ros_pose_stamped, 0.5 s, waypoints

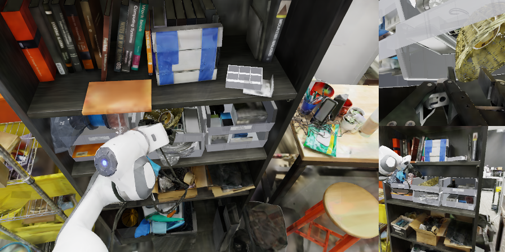R 524 153 374, 80 -24 -55, 36 92 13, 37. Camera -16 3 1053, 63 8 -77, 13 -99 1
pose: {position: {x: 0.5237, y: 0.1527, z: 0.3737}, orientation: {x: 0.192, y: 0.859, z: -0.032, w: 0.474}}
gripper: {position: 0.0373}

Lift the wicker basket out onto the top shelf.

pose: {position: {x: 0.5831, y: 0.1356, z: 0.3341}, orientation: {x: 0.202, y: 0.856, z: -0.032, w: 0.475}}
gripper: {position: 0.0320}
